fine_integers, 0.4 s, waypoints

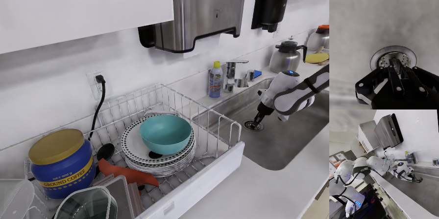R 682 -225 -149, 27 8 -96, -25 97 1, 16. Camera 294 617 519, 70 -47 -54, -60 -80 -9
68152,-22515,-14860,-3571,28383,631,1553

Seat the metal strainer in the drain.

68752,-22714,-16660,-3595,28341,522,0
